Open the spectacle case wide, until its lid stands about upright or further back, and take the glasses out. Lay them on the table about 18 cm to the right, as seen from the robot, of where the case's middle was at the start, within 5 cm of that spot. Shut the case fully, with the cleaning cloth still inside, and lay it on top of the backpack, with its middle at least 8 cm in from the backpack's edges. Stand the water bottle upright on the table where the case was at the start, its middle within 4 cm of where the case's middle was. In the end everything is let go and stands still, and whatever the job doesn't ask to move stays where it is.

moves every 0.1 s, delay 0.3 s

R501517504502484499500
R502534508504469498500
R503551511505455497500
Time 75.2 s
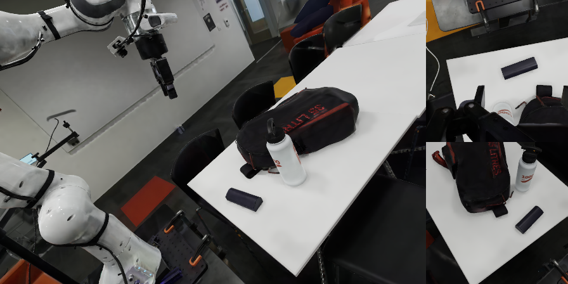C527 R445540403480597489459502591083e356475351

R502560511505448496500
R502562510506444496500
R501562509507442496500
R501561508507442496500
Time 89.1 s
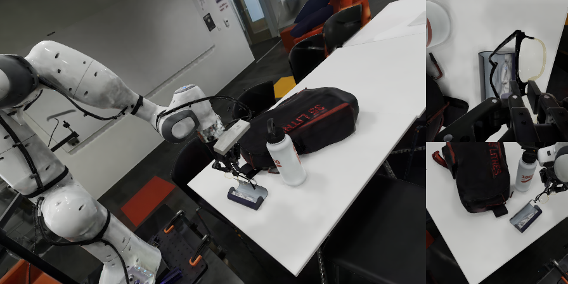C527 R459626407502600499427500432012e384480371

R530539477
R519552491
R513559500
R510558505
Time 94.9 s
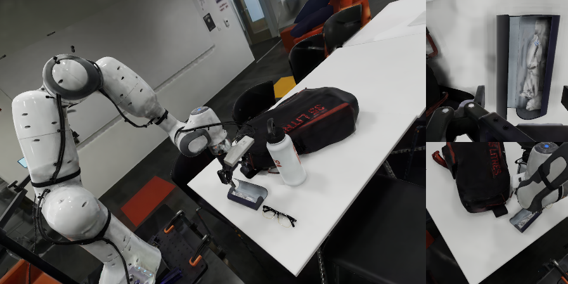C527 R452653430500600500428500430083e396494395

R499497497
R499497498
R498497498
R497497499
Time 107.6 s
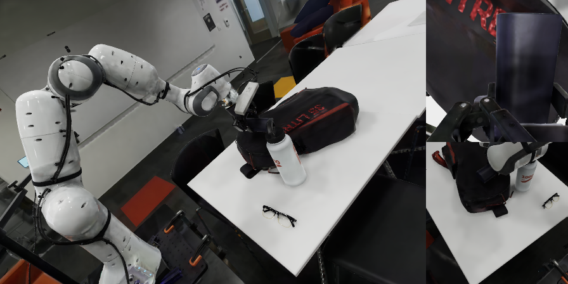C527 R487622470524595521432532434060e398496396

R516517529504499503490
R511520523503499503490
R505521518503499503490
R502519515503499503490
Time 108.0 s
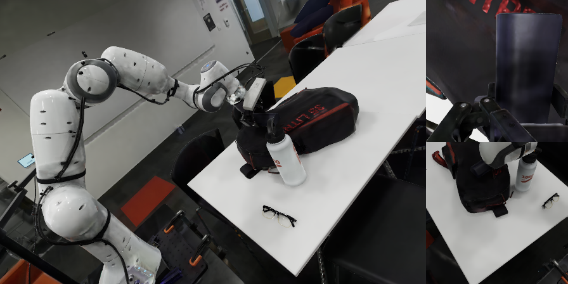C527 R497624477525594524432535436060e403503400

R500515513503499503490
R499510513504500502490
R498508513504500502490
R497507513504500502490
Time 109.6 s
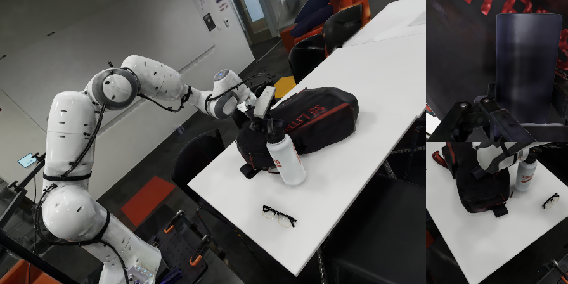C527 R501636480523594525432534436060e410513404

R497502503
R498502501
R498501500
hold
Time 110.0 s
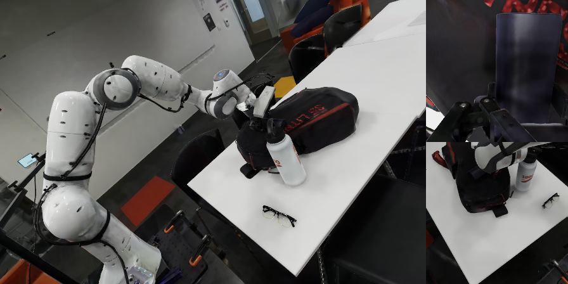C527 R500636482523594527431535436060e410513404

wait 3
R499500499500500501523
R499500499500500501523
R499500499500500501523
R500500498500500500517
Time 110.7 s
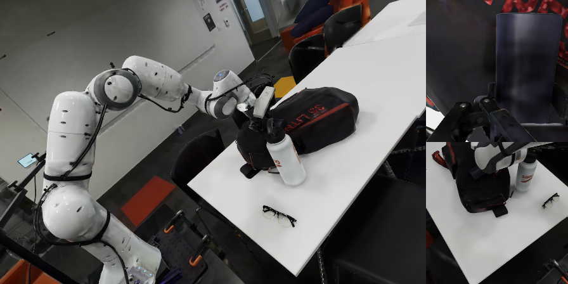C527 R500636483523594527431535436060e410513404

R503498496499500500508
R504497495
R504497496
R503497497
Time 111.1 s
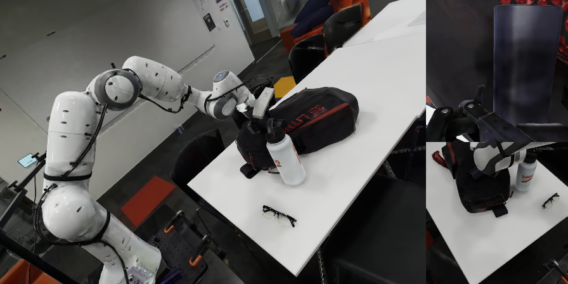C527 R499637484522594527431535436083e410514404

R502498498
R500498499
R499499499
hold
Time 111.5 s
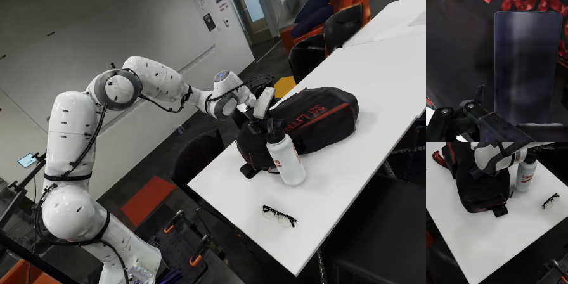C527 R500637483522594527431535436083e410514404

R495482494
R491465489
R488447482499503501500
R484435474499506502500
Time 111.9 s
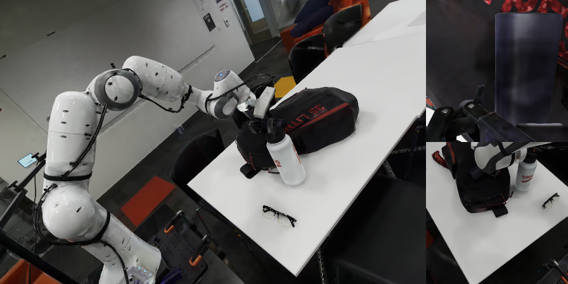C527 R500636483522594527431535436083e410514404

R485433466497516505500
R486436462496525508500
R489443460495531510500
R493449462495534511500
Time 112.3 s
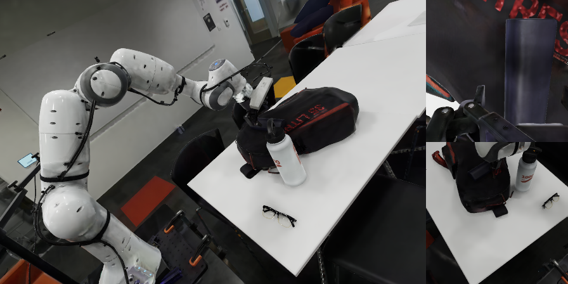C527 R501625481522594527430535437083e407507401

R496455460494536511500
R500458459494536511500
R504463454494536510477
R506468449494536510477
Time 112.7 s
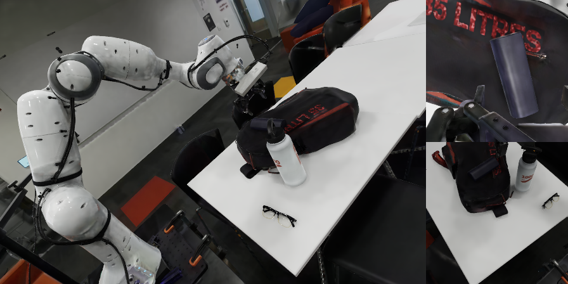C527 R499604469518597517411523460083e399496395

R506479441495534509479
R505487437495531508489
R503497435496527506500
R501503435496523506500
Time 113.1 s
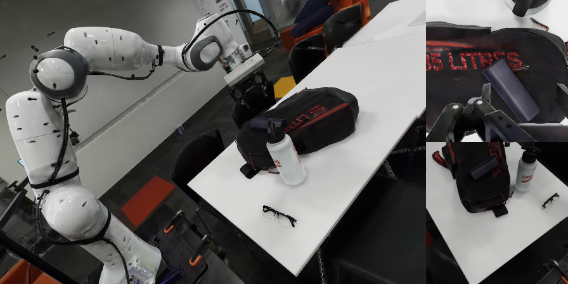C527 R500593454509599507401510493066e396492390

R498505445497519504500
R496505455498515503500
R494503474499510502500
R492501488499507501500
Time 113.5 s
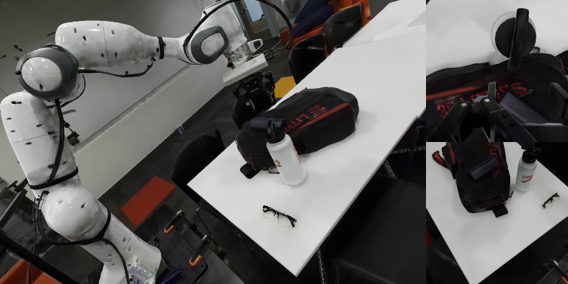C527 R503591434502600501402502518060e397490386

R493500497499505500500
R493500500499503499500
R494500500
R494500500
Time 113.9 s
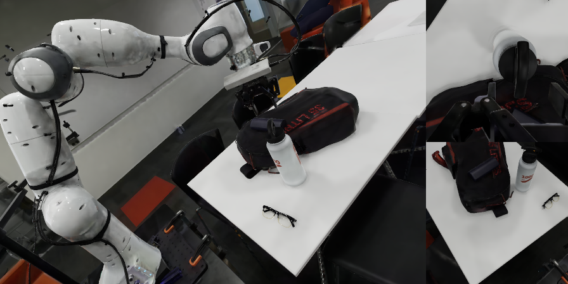C527 R503592426499600500403499526060e397489384

R495500500
R497500500
hold
hold
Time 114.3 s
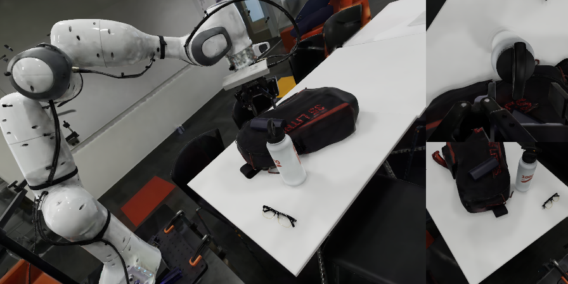C527 R502592425499600499404499528060e397489383

R502501500
R502501500
hold
hold
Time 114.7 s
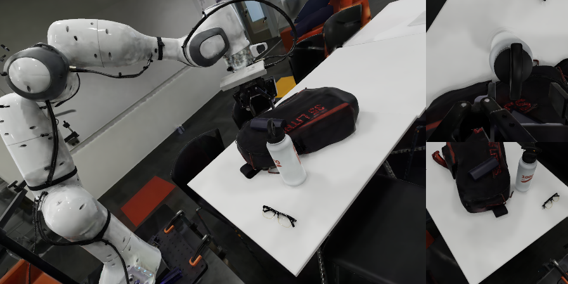C527 R501592425500600499404500528060e396488383

hold
R501514501500499500490
R500528502500497500490
R500540502500497501492
R501547502500497501500
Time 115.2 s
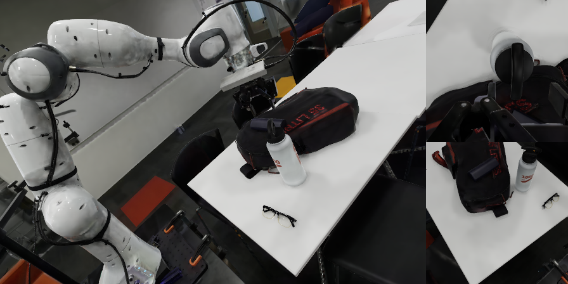C527 R502592425500600499404501528059e396488383

R504547501501497501500
R505545501501497501500
R506531501502498501500
R506518502503498501500
